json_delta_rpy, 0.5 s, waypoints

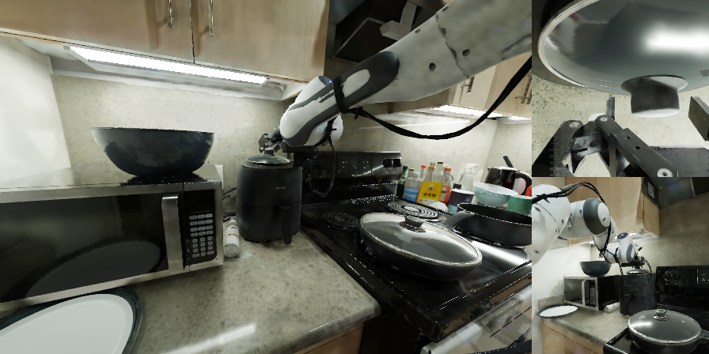R 909 112 295, 83 10 -55, -12 99 0, 70. Camera 262 427 331, 88 -42 -21, -42 -91 3

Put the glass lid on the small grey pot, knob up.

{"arm": {"position": {"x": 0.3, "y": -1.4, "z": -0.2}, "rotation": {"roll": 0.0, "pitch": 0.0, "yaw": -0.1}, "grip": 0.34}}
